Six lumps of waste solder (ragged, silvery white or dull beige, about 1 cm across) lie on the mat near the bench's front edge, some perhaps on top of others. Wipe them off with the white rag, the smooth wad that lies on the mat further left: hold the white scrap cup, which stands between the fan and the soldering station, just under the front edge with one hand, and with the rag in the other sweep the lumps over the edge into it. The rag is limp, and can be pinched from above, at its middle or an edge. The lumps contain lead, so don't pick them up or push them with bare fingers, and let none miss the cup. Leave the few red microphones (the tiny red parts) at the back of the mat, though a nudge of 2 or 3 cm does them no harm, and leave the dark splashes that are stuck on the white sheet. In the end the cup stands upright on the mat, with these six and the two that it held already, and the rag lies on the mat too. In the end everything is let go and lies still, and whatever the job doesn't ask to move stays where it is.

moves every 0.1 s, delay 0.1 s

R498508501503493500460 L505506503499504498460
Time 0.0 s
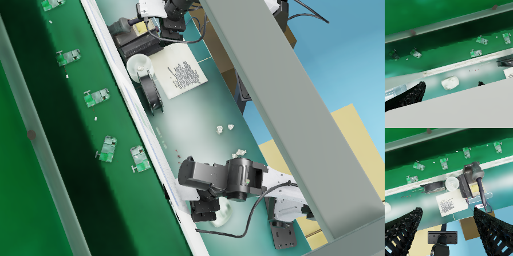C573 R474785415455589490483502599094 L495783292454589492485501599094

R496516501506486500460 L510512505498509496460
R495523501509479500460 L516519507497513494476
R493523502510476502474 L520519509497517495500
R491520502510474503483 L521516511498519496500
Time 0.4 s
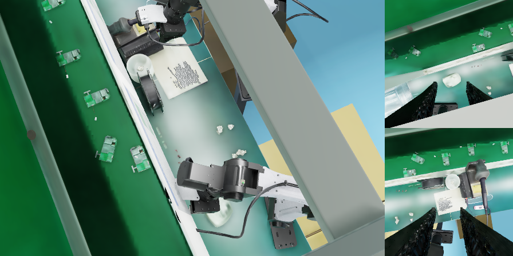C573 R474793416461592490469498595033 L498790293461592493493505600052

R490518502511473504500 L520514511498520497500
R490517501510472505500 L518515511498520496500
R490519501510471504500 L517518512498520496500
R490519501510471504500 L516520511498520496500
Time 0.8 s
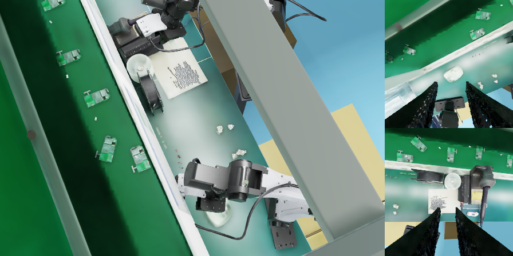C573 R472800417464593490447488584029 L504796295467594497511507599052

R490519501510471504500 L516520510498520496500
R490520501510472503500 L514521509498520496500
R490521501510472502500 L513522509498520496500
R490522501510472502500 L511524508498521495500
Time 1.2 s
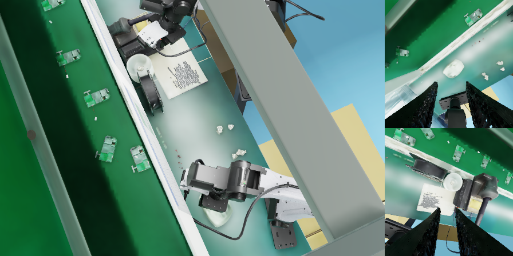C573 R471806418465593490429481568029 L508803297473596500526508596052

R490523502510472501500 L510525508498521496500
R491523502511472501500 L507526507498521496500
R491523503511472501500 L506527506498521496500
R491523503511472501500 L504528505499521496500
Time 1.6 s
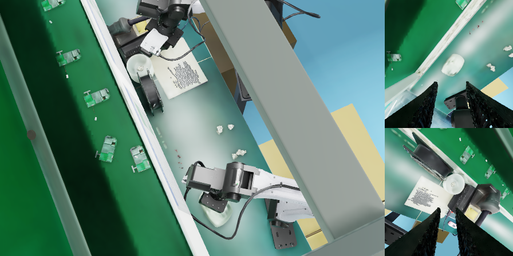C573 R469813418468594490414476546029 L511812298481598501544508590052

R492524503512472501500 L502530504499521495500
R492524503512472501500 L501533504499520494500
R492525504512472501500 L500534504498520494500
R492525504512472501500 L500536503498520493500
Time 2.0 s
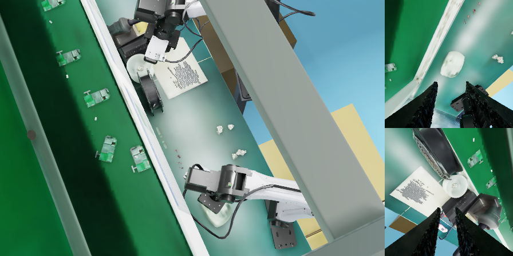C573 R466821419471595491405473517029 L511823299489599501562506579052

R492525504512473500500 L500534503498520494500
R494518503510479500500 L500524502499515496500
R495517502509481500500 L500521502500514496500
R496516501508483500500 L500519502500512496500
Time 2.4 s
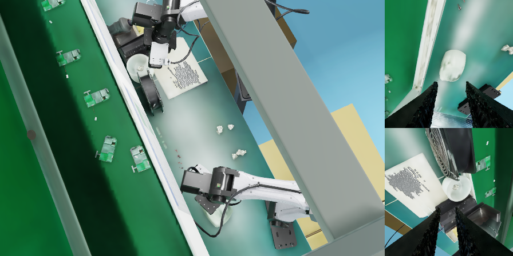C573 R464826421472596494404472497029 L511831299493600500572504569052

R497517500507483499500 L502521502499512495500
R498516499506485499500 L504519501499510495500
R498514499506486499500 L504515501500509496500
R499513498505488499500 L505513500500508496500
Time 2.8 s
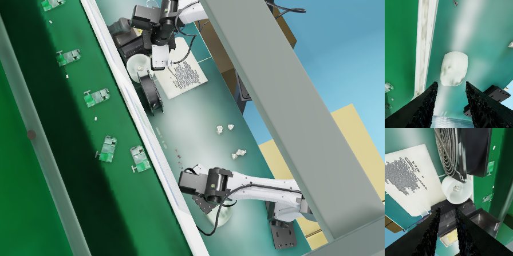C573 R463830421472596495406472481029 L509836299495600500579503562052

R499513498505488499500 L505513500499507495500
R499514499505488498500 L506513501499507495500
R500514499505489498500 L506513500499507495500
R500513499505490498500 L507511499499506495500
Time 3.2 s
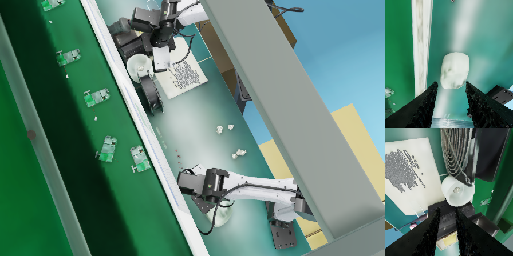C573 R462833422472596497408472471029 L509839299497600500582502558052

R501510498504492498500 L507508499499505496500
R501507498502494498500 L507506499500503496500
R502506498502496498500 L508505499500502496500
R503506498501497498500 L508504499500502496500
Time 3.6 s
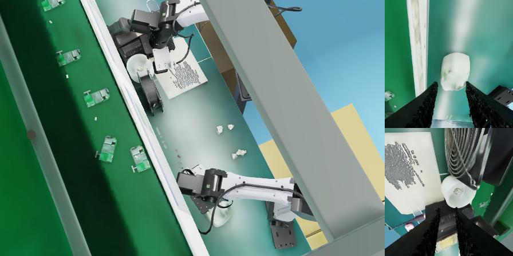C573 R461834422472596497410473467029 L508841299497600500583502556052

R503506498501498498500 L508504500499502496500
R504506497501498497500 L509504500499502496500
R503505498501498497500 L508504499500501496500
R503503498 L507503499500501497500
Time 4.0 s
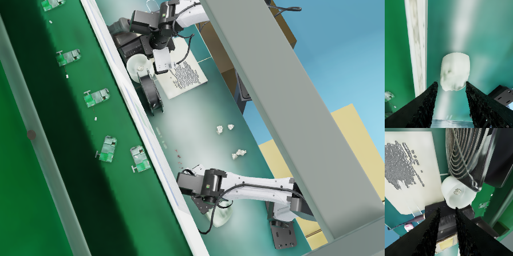C573 R461835421473596498410474465029 L509841299498600500583501555052

R503501500 L505501500
R503500500 L504500500
R502500500 L504500500
L503500500
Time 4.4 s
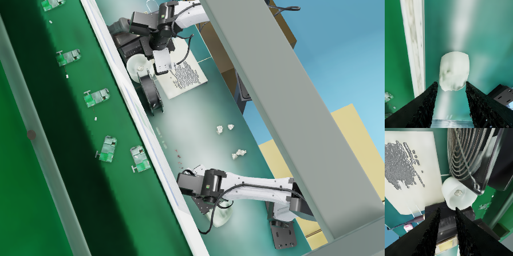C573 R461835421474596498410475464029 L510842299500600500584501554052

L503500500
L503500500
L503500500
hold
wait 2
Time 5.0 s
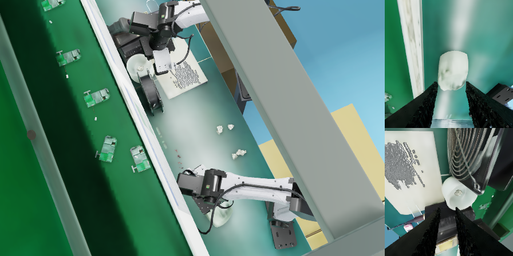C573 R461835421474596498410475464029 L510842299501600500584500554052

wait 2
R498509500 L502509499
R496519501 L505518498500498500500
R496519501 L503517499
R494521501 L494516501500499504500
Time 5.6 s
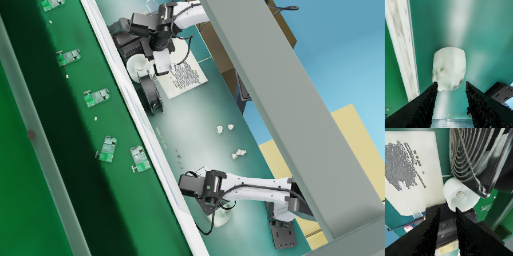C573 R462838421476597498409477464029 L514845298506600499584496554052

R490517501500500504500 L487514503501499507500
R488516501500500504500 L487516502501498507500
R489515501500500504500 L487514501501498506500
R489512501500500504500 L485511502501498506500
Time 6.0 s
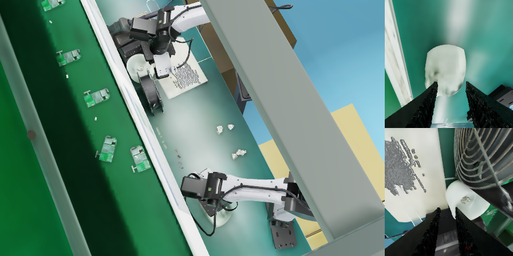C573 R462844421478597498409478464029 L516850298506600499584495554052

R490511501500500504500 L485509502501499506500
R491510500500500504500 L486509502501499506500
R491511500500500503500 L487510502501498506500
R492511500500500503500 L487510502500498506500
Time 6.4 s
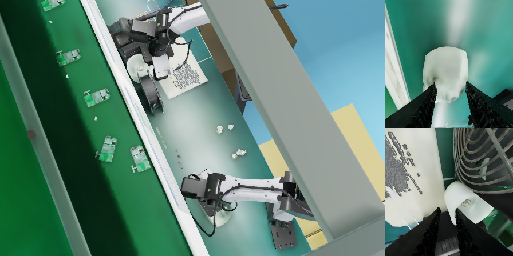C573 R461847421477597498409477464029 L516853298506600499584496554052

R492509500 L487510502500498506500
R494506500 L489509501500499505500
R494503500 L488509500500498505500
R495502500 L489508500500498504500
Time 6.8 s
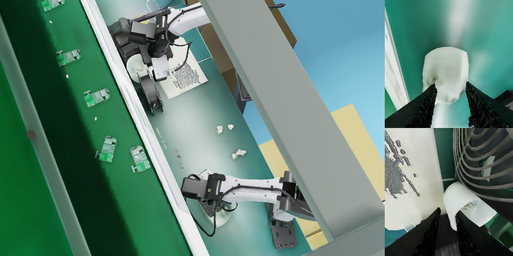C573 R460849422476597498409477464029 L516853298505600499584496554052

R496503500 L489508501500499504500
R496503500 L489508501500499504500
R497502500 L489508501500499505500
R497501500 L489508501500499505500
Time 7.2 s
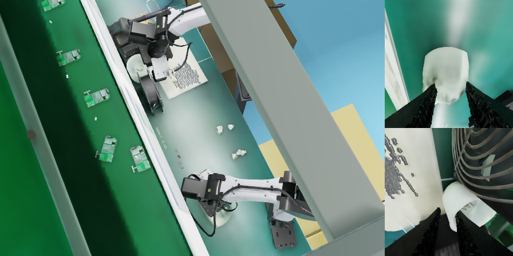C573 R459849422475597498410476464029 L516853298505600499584496554052

R498500500 L489508501500499504500
L489508501500498504500
L489508501500498504500
L489508501500499504500
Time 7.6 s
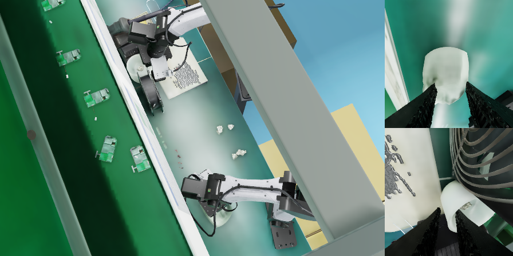C573 R458849422474597498410475464029 L516854298505600499584496554052

R501501500500500500495 L489508501500499505495
R501501500500500500495 L489508501500499505495
R501500500500500500493 L490508502500499504493
R500499500500500500493 L491507502501498504493
R499499500500500500493 L491507502501498503493
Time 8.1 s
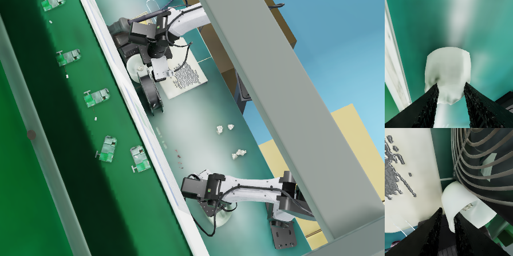C573 R459850422474597498410475464021 L515854298504600498584498554044

R500499500500501499493 L492507503502498503493
R501499501500501499493 L493507504502499503493
R501499500499500499494 L493507505503499502493
R500499500499500500495 L494507506503499502493
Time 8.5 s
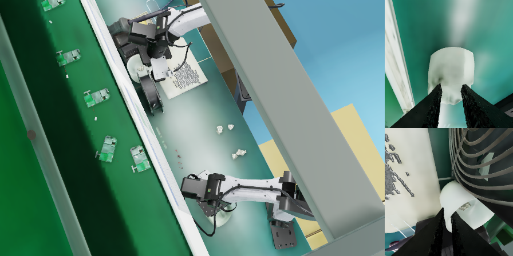C573 R458849421473596498410474464014 L514854297502600496584500554034

R500499501500500500495 L494507506504499502493
R500499501500501500495 L495507507504499501493
R500499501500501500506 L496507507504498501493
L496507507504499501495
